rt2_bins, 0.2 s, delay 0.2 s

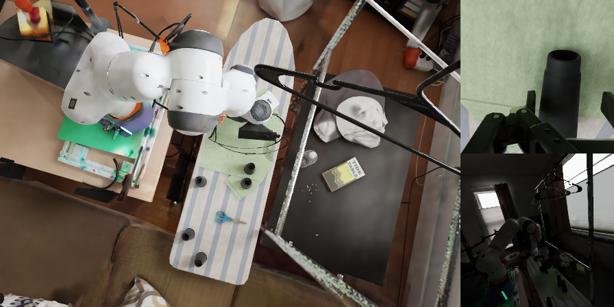R 412 179 159, -9 24 -97, -98 -22 3, 66. Camera 435 -202 1425, -5 15 -99, 95 30 0

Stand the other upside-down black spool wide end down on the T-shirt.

0 128 128 126 149 133 128 58
